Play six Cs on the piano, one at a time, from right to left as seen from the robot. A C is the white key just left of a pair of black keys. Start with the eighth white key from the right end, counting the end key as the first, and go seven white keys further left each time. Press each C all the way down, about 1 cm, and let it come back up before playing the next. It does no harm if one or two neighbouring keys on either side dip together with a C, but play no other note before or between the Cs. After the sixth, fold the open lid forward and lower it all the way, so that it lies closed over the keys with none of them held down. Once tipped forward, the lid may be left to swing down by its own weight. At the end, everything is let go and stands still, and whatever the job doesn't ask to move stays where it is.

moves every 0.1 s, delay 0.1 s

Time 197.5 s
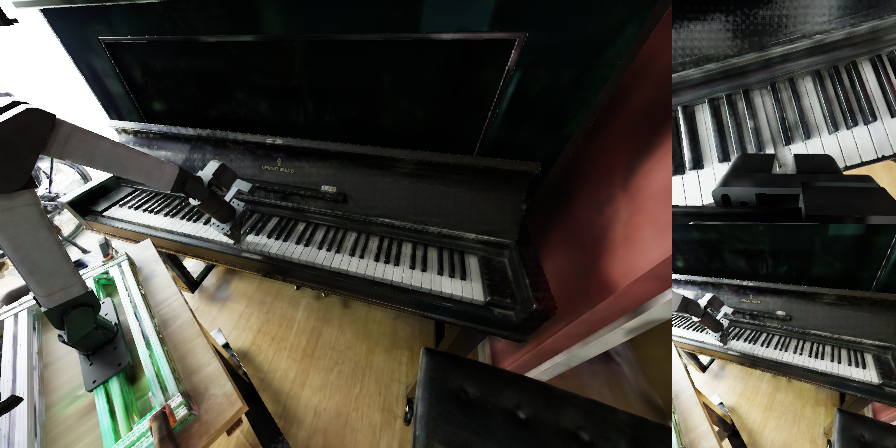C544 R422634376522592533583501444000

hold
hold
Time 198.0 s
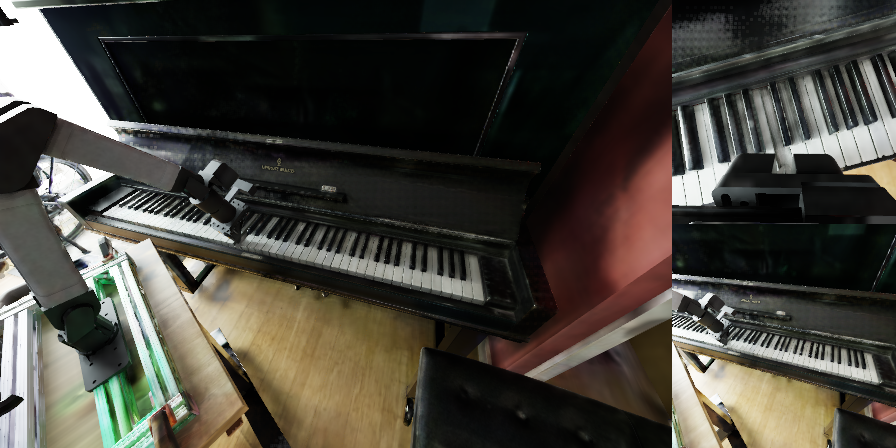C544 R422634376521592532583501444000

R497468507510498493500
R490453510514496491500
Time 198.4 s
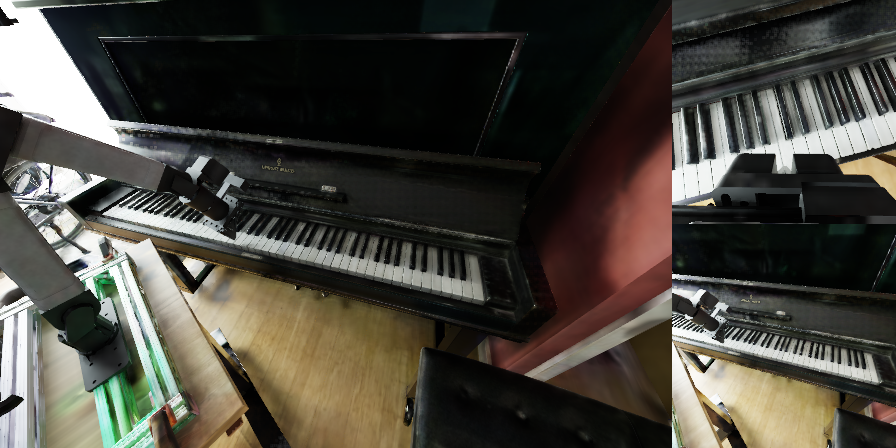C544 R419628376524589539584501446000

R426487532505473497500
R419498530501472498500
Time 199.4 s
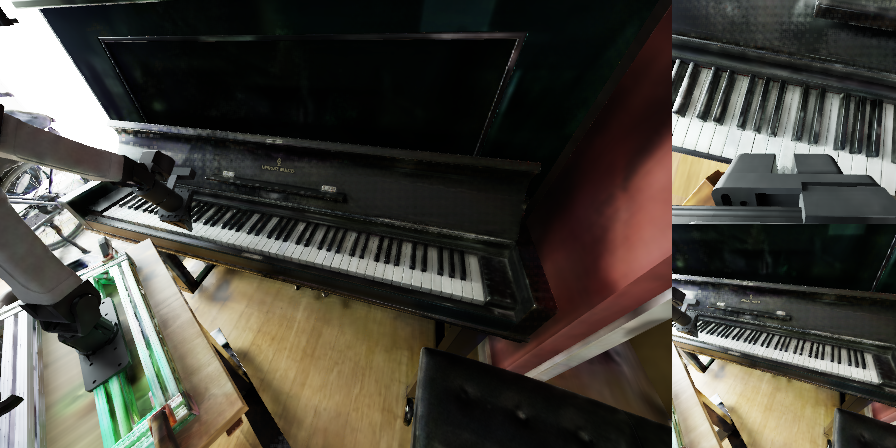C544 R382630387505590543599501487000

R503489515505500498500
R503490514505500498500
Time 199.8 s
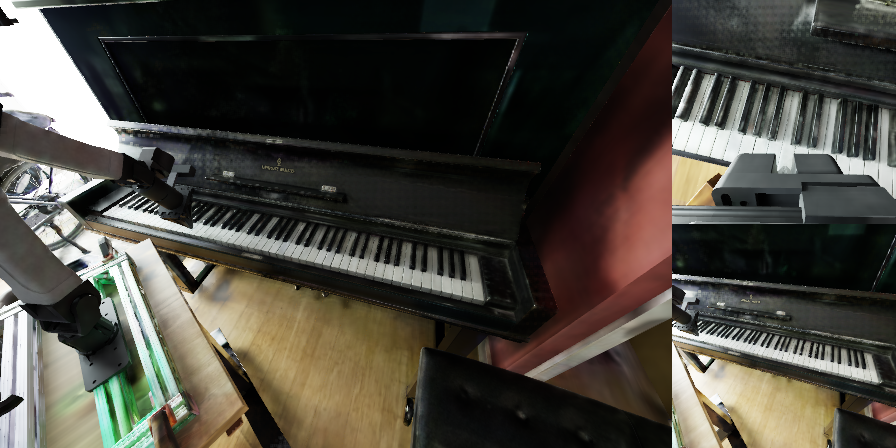C544 R383628389505589545599501487000

R501496505
R501497504
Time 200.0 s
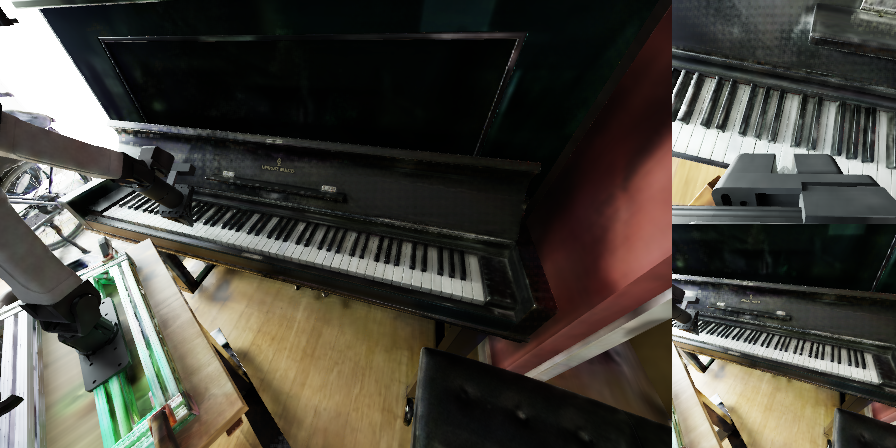C544 R383628390506588546599500487000

R501499502
R500500500
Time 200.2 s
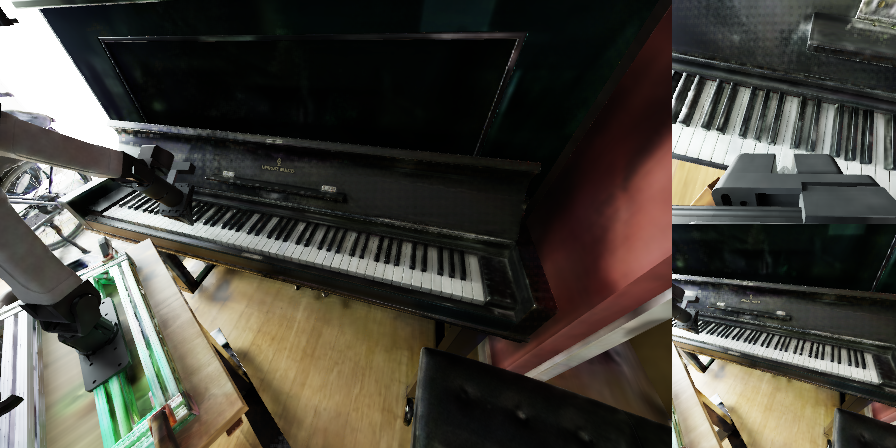C544 R383627391506588547599500487000

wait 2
R500508499498500501500
R500515500495500501500
R500519500494500501500
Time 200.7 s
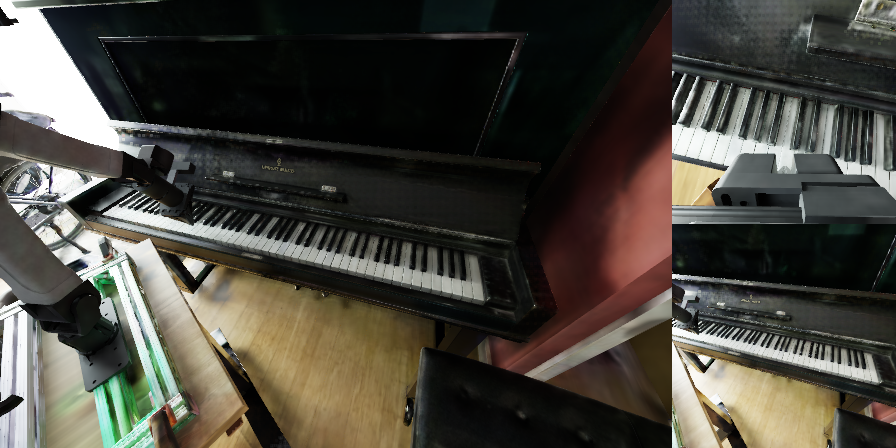C544 R383628391506588547599500487000

R500518499494500501500
R500514498495500501500
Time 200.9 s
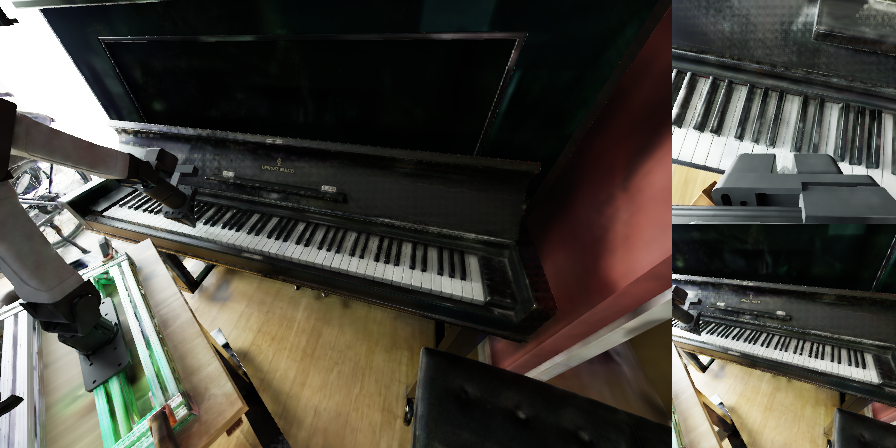C544 R383631391506590544599500487000

R500511500496500501500
R500511500496500501500
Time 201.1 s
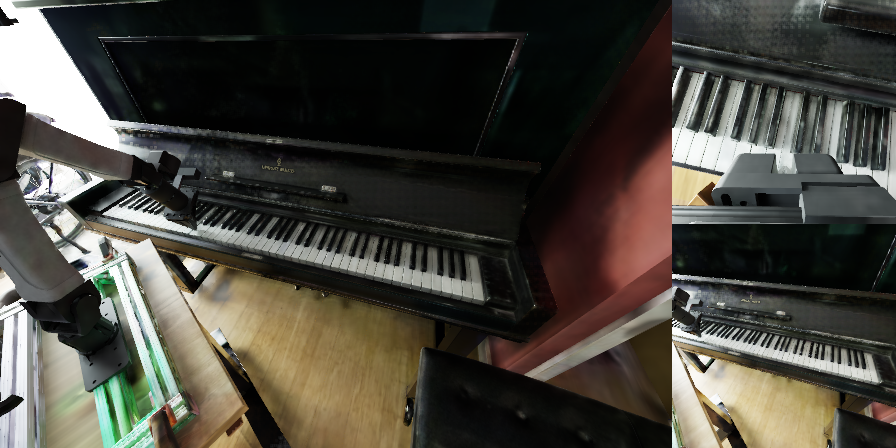C544 R383633391505591542599500487000

R500513498496500501500
R499513497496500501500
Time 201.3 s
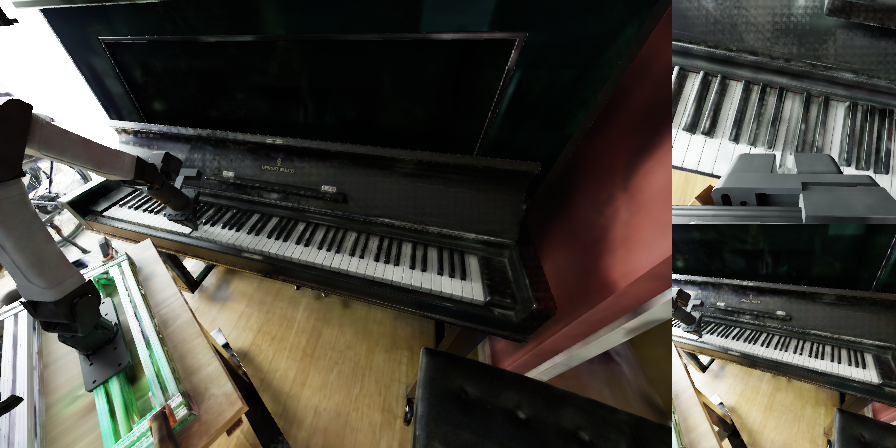C544 R383634392505591541599500487000

R499514497495500501500
R499518496494500501500
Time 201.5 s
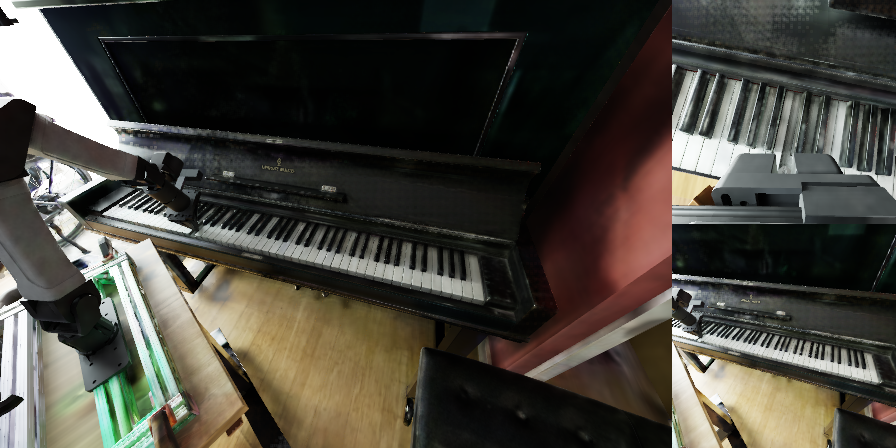C544 R383634392505591540599500487000

R499521496494500501500
R500501496501500500500
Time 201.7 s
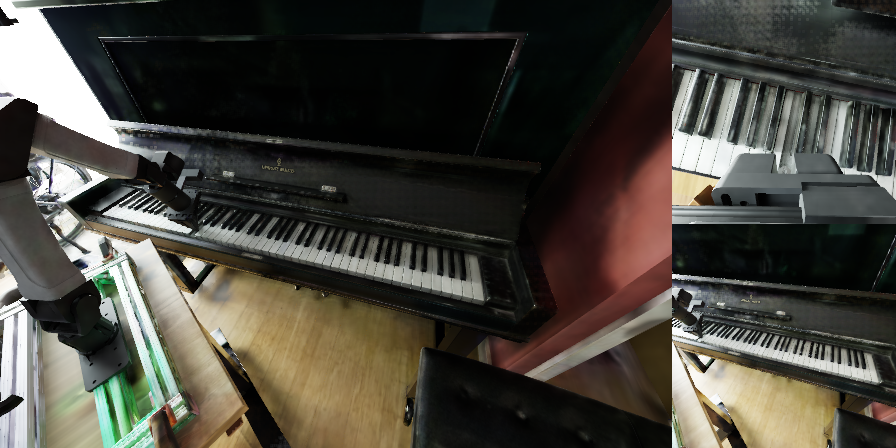C544 R383635392505592538599500487000

R500481497508500500500
R492467499513497499500
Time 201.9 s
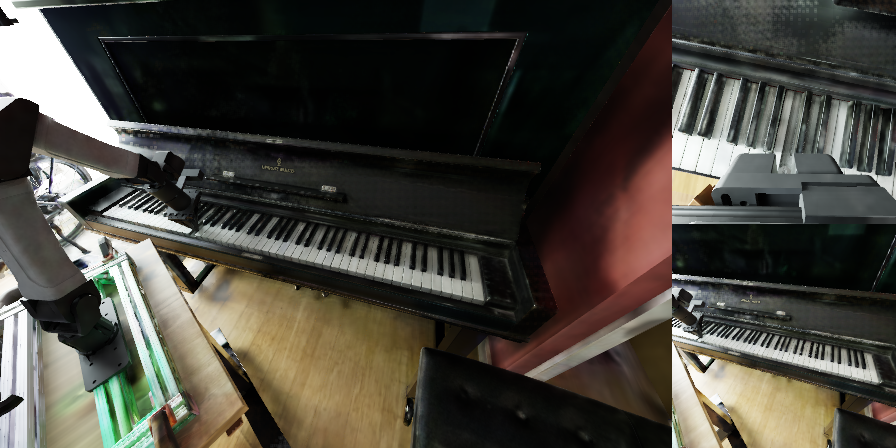C544 R383634392505592539599500487000

R485454501516495499500
R459463511513487500500
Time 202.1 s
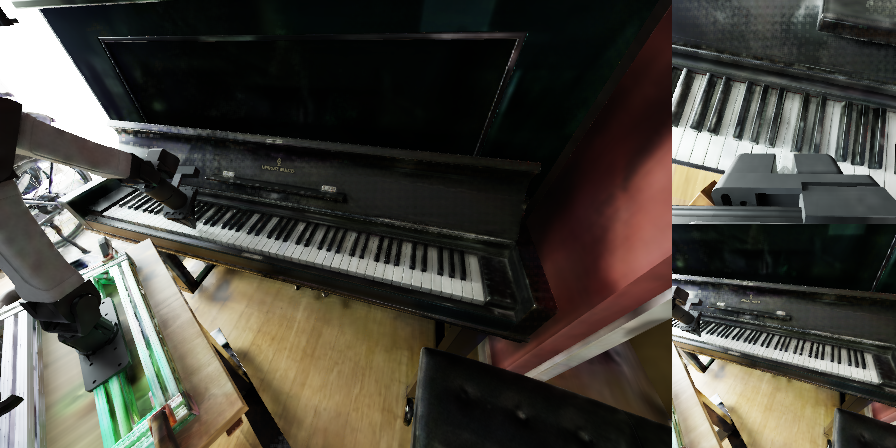C544 R382629392505589545599500488000

R437481516508481501500
R420504518500476501500
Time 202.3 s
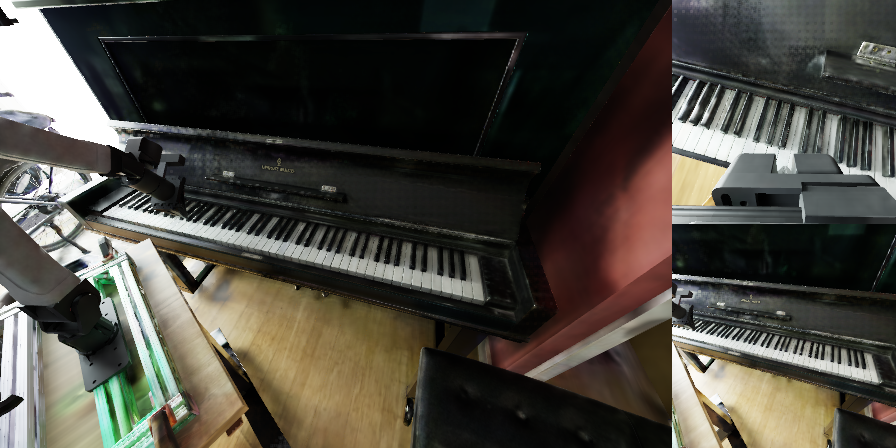C544 R379622394505585552600500492000

R415513521498476500500
R430519521496481500500
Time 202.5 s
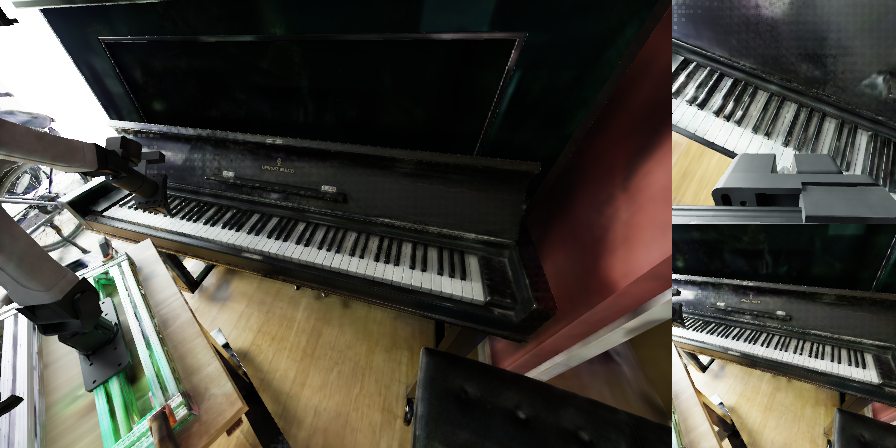C544 R362622398495584554600500510000

R444522516496486500500
R469522509495492500500
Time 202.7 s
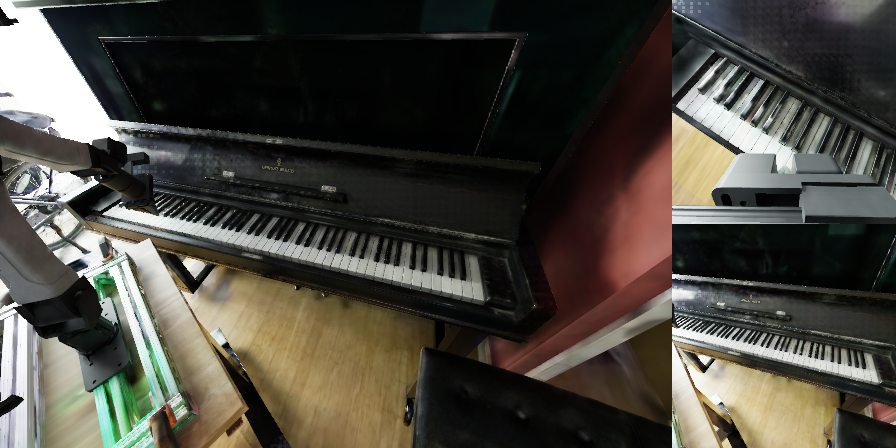C544 R349625402489585551598500522000

R486522504495497499500
R496520500495499499500
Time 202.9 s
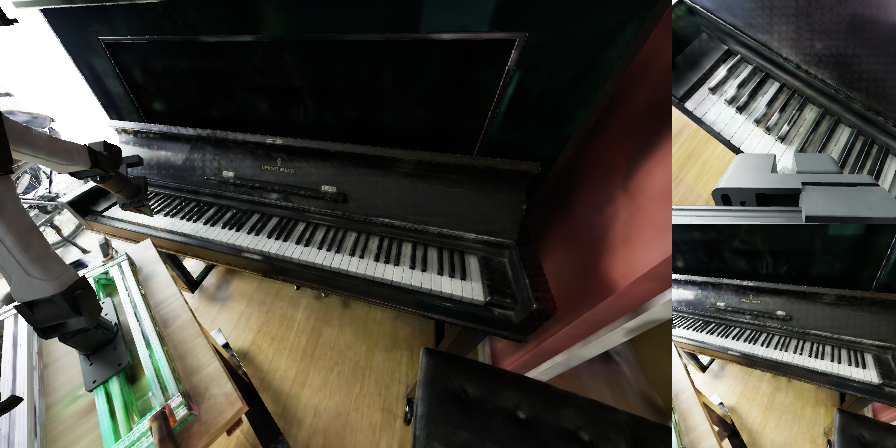C544 R343628404487586549596500526000

R499517499495499499500
R500515500496500500500
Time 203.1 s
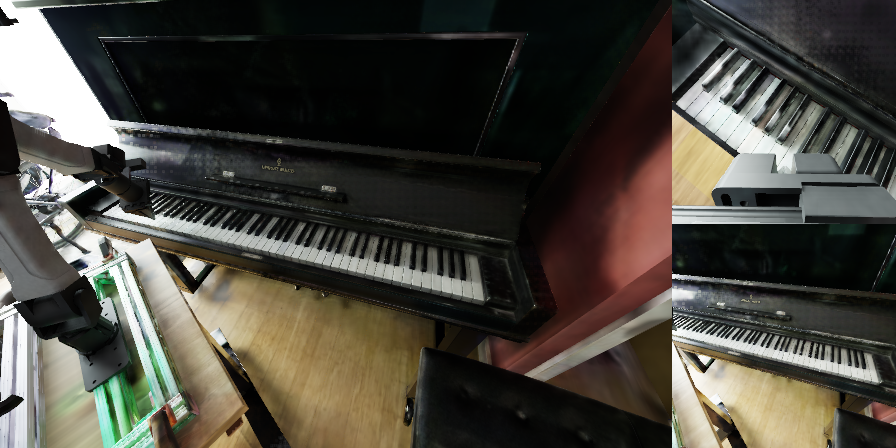C544 R343631404488587547596500526000

R500513500496500500500
R500514499496500499500
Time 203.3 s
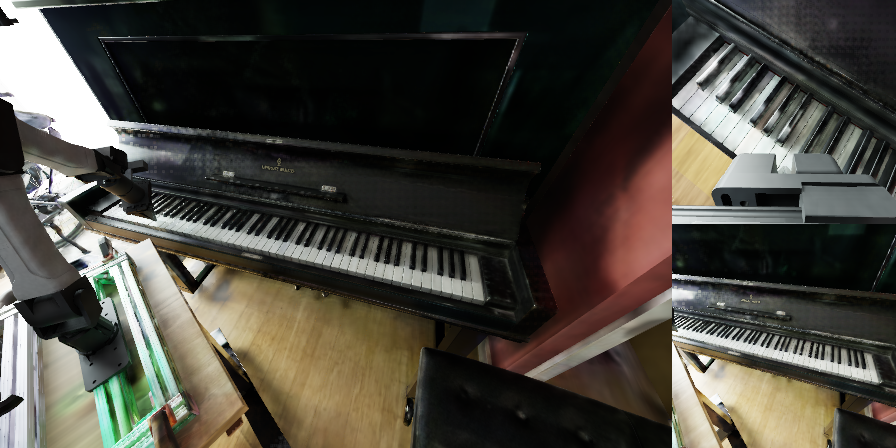C544 R343633405488588546596500526000

R500515499496500499500
R501516497496500499500
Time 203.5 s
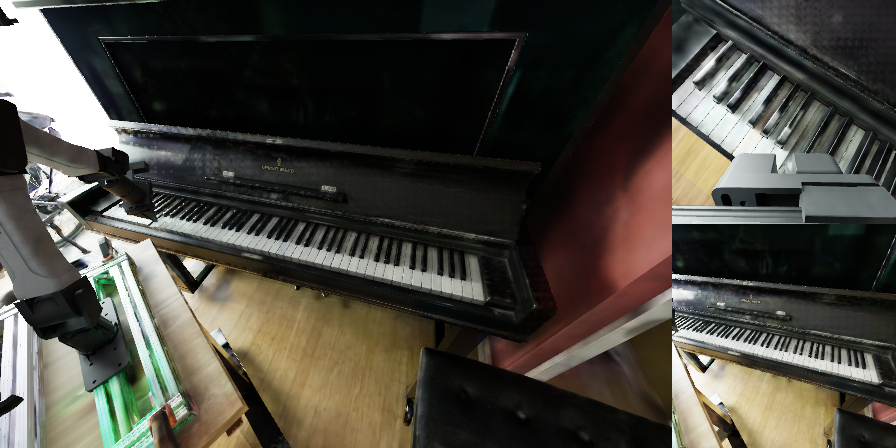C544 R343634405488588545596499526000

R501517496495500499500
R501521496495500499500
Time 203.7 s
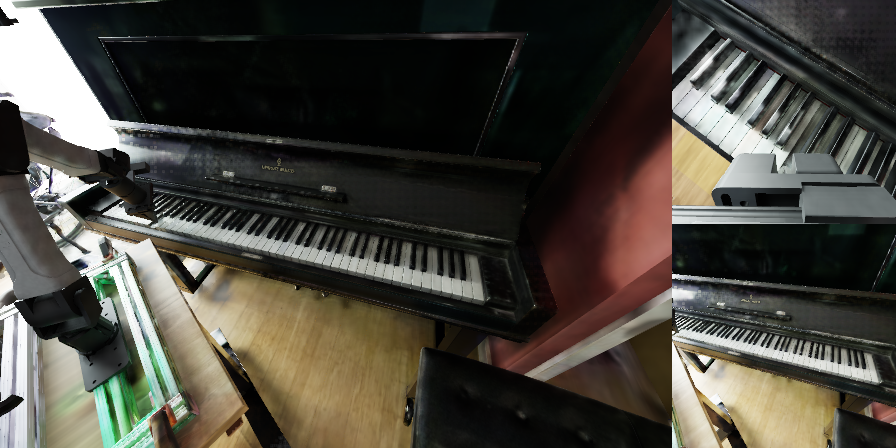C544 R343634405488589545596499526000

R501525495494500499500
R501505494499500501500
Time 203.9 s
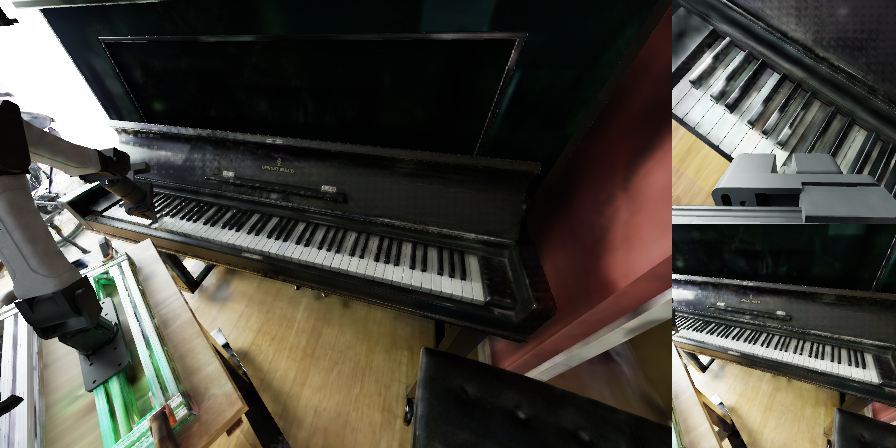C544 R343634405489589544596499526000

R501484494504500502500
R501473494507500503500
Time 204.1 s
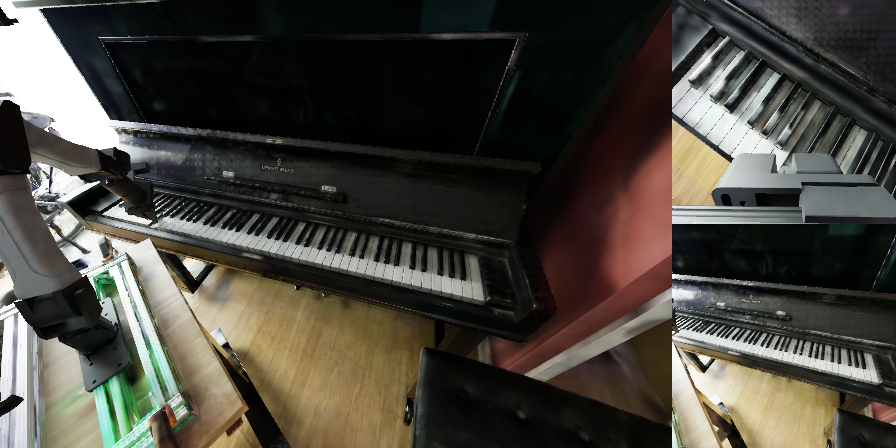C544 R343634405489589543596499526000

R501462494509500504500
R501469496507499503500
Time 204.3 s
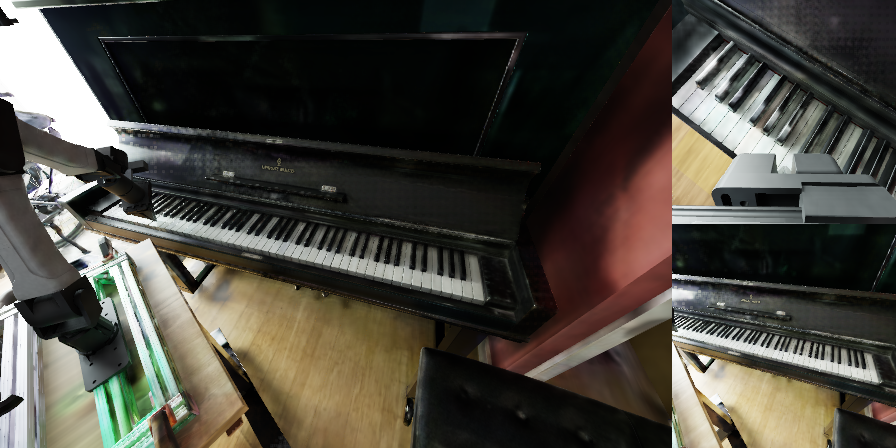C544 R343631404488588547596500526000

R501484496504499502500
R502499494
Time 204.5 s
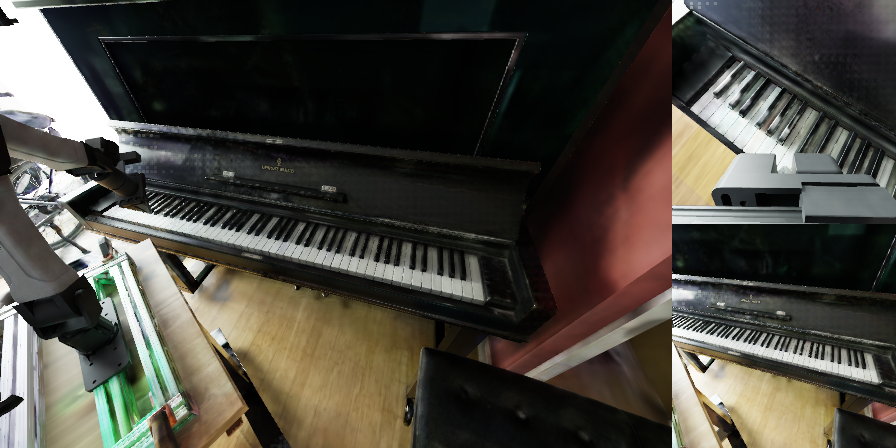C544 R343624406486584552596500526000

R503506491
R503506491
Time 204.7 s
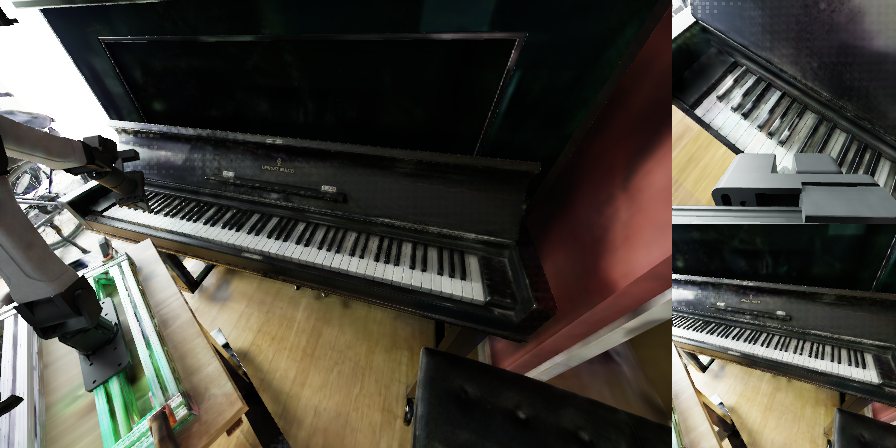C544 R343623406486584553596500526000

R502505491
R502504492
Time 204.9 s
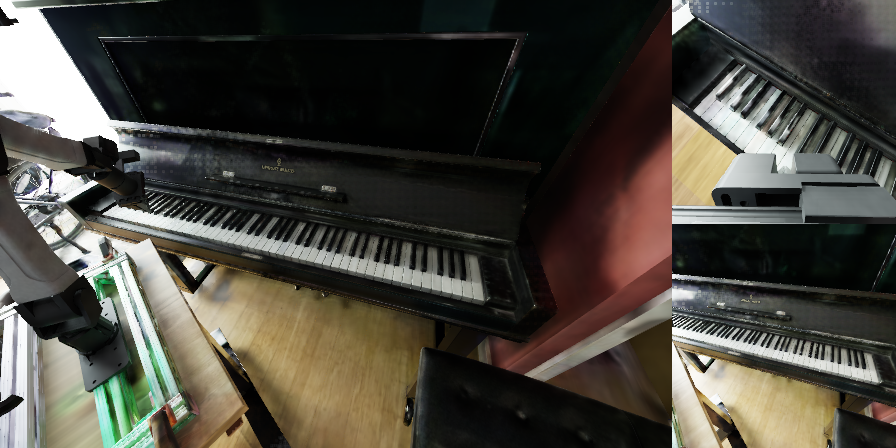C544 R343624405486584552596500526000

R500501495
R500498499
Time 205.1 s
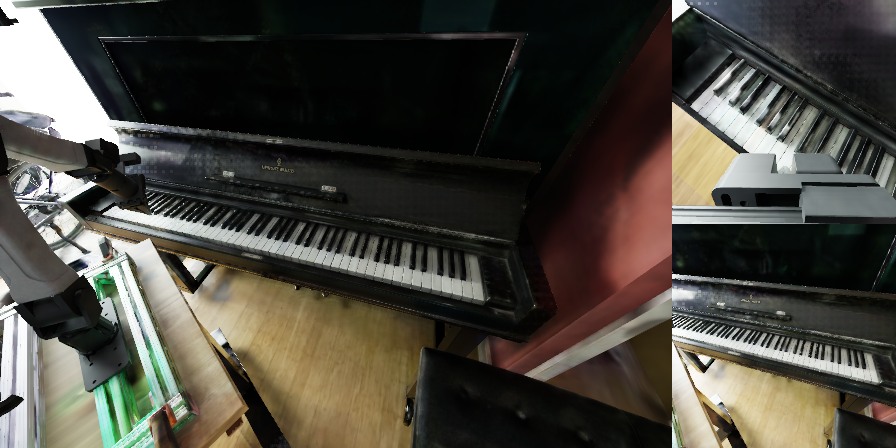C544 R343625404486585551596500526000

R499497500
R500497500
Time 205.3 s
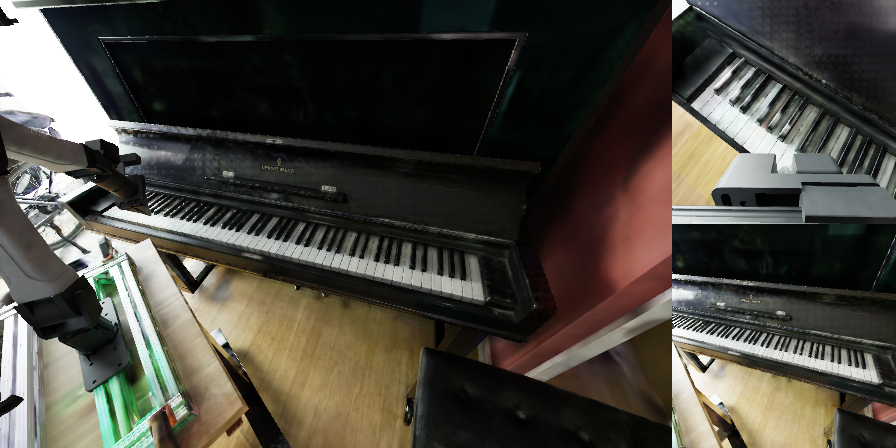C544 R343625403486585551596500527000

R500497500
hold
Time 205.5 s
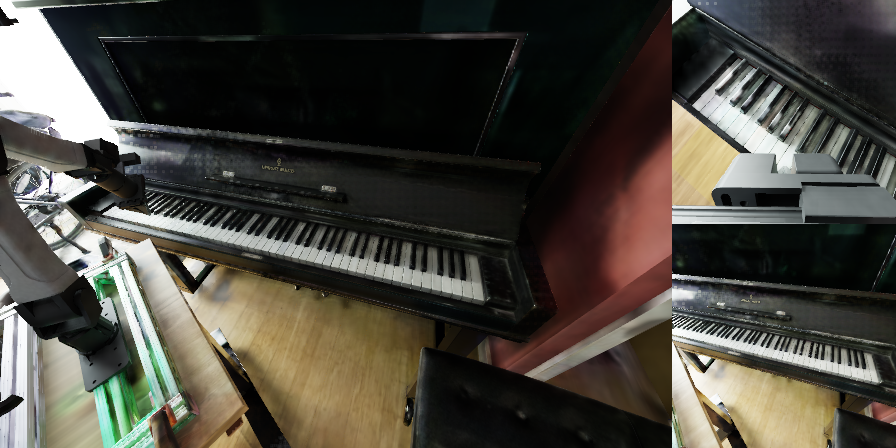C544 R343625404485585551596500527000

hold
hold
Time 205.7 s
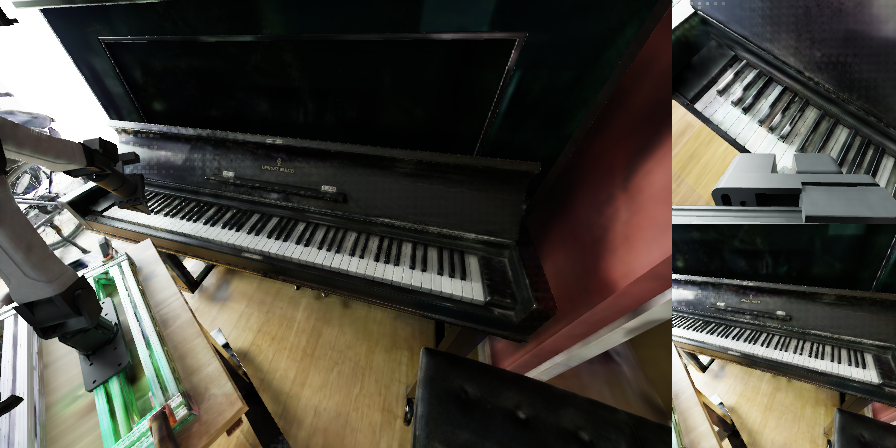C544 R343624404485584551596500527000

hold
R502495502499508503540
R505490504498516507540
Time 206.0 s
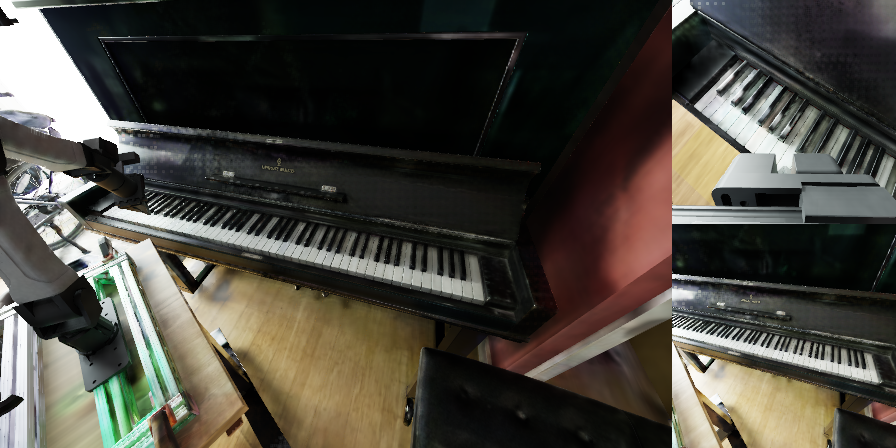C544 R343624404485584551596500527000

R511472512497532514540
R519455522498545520540
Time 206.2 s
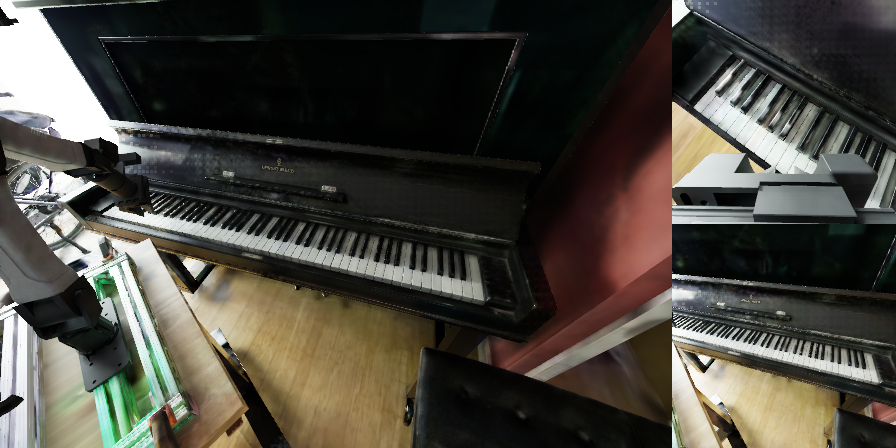C544 R343624403486585550598503521038

R527437533502555525528
R531428536504560528517
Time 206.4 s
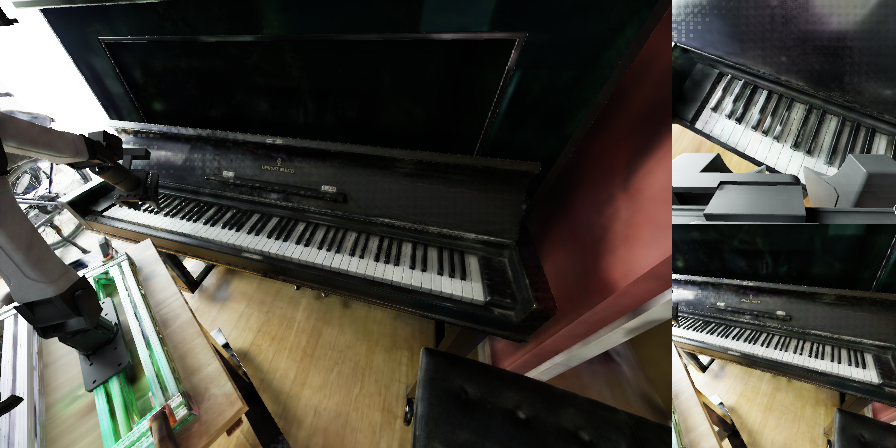C544 R346618406489585552599513500066

R534429535503561529500
R534434533502561530500
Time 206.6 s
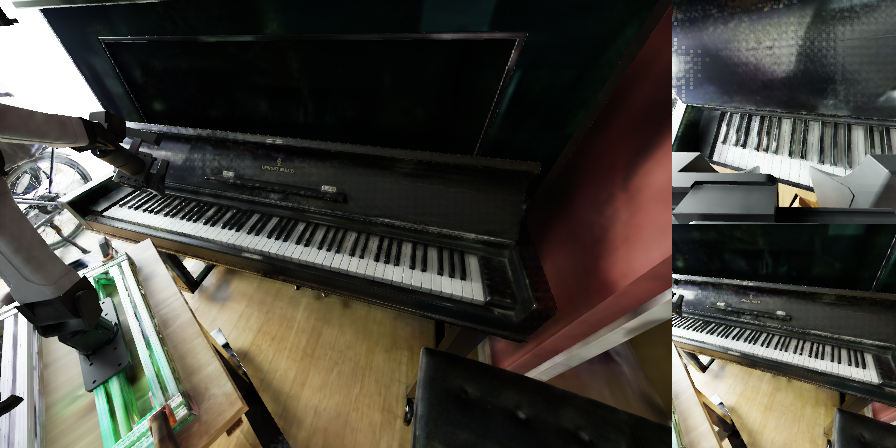C544 R352606412494581558593526473075

R536440533502560532500
R538444533502560532500
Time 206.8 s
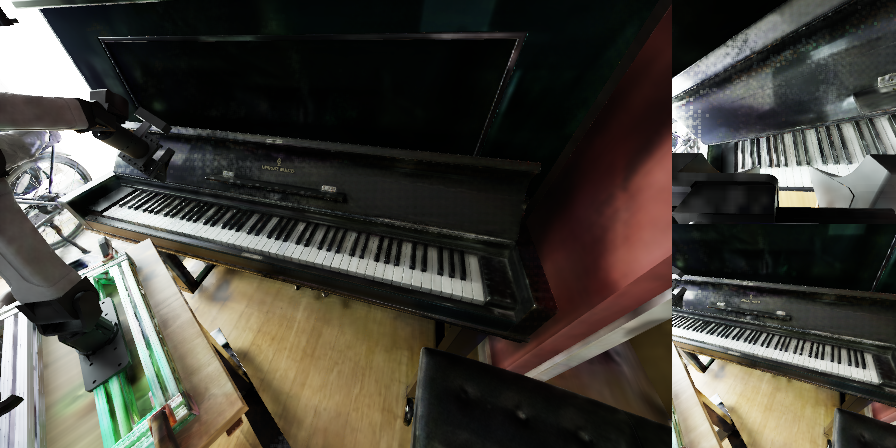C544 R358595418499579562577540450074

R540450537502559533500
R542457542502558533500
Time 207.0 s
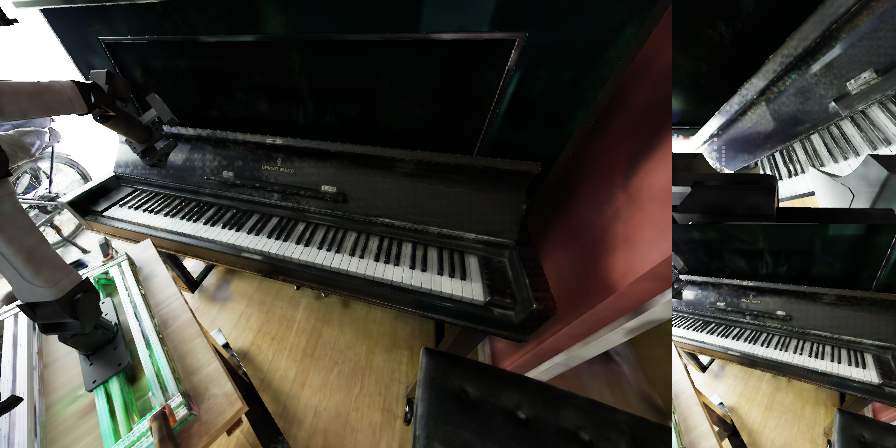C544 R364584423505576565553553434074

R541477545500553532500
R541493545499549530500
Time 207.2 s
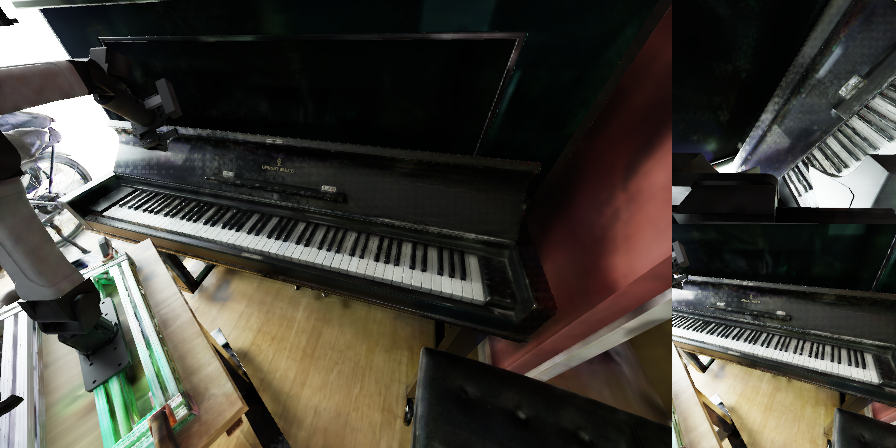C544 R370573431510574567525563427074

R535514542496538523500
R530527540495529517500
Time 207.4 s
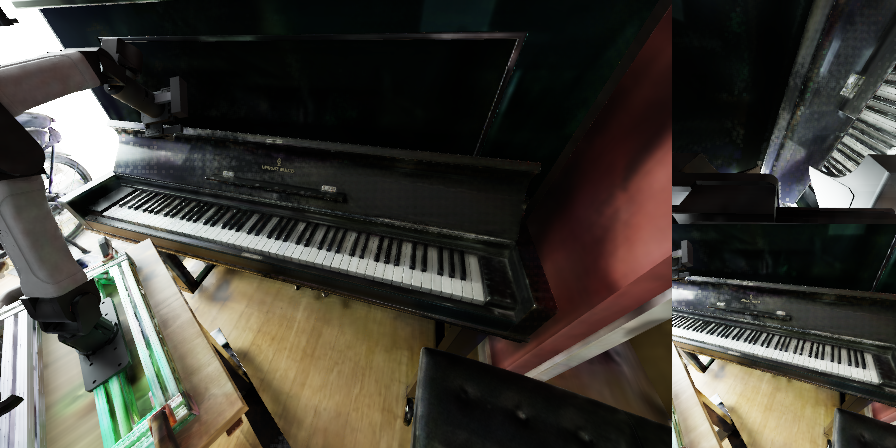C544 R376570438515574565500566425074

R523536533495519511500
R518539527494513507500
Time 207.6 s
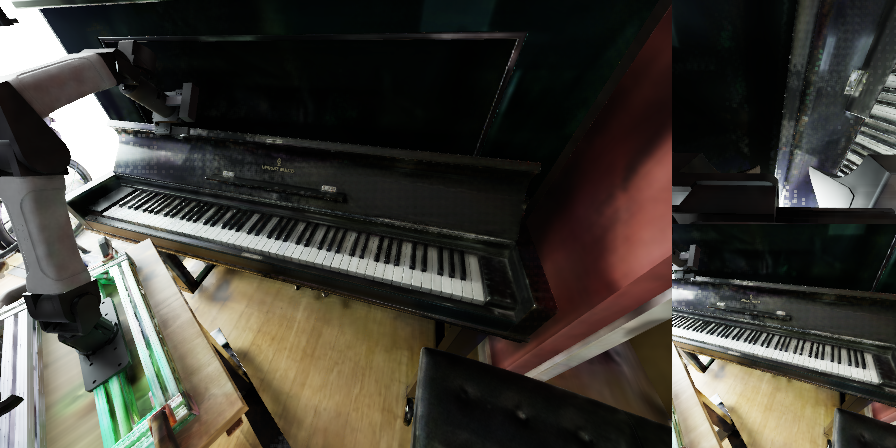C544 R379573444517576563485565425074

R514536520495509504493
R512529519497507502493
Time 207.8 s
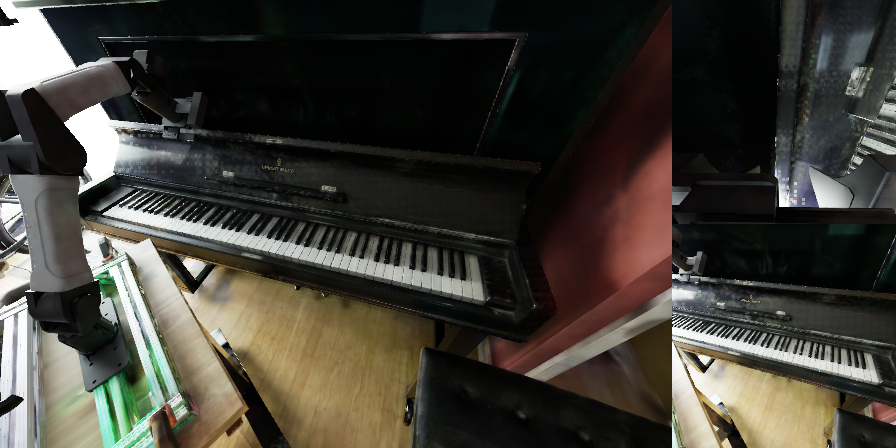C544 R381579447517579559480562424071

R510519513498505501484
R509511510499504500488
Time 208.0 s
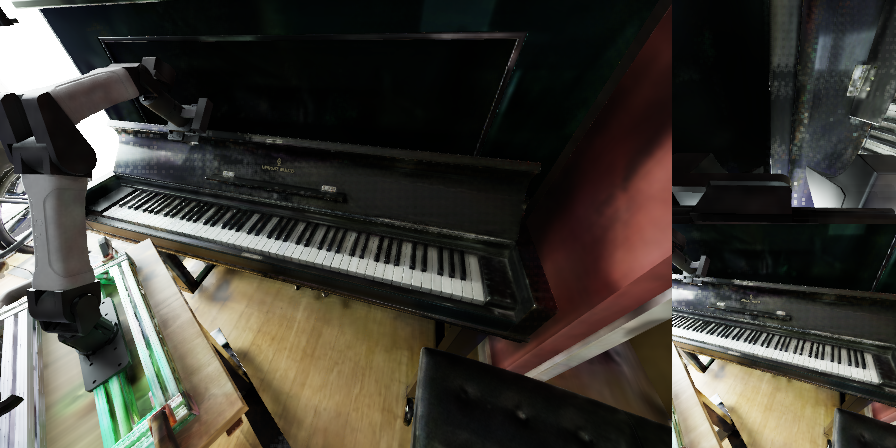C544 R382582449517580557478560423062

R508507508500504500493
R508507506500504500508
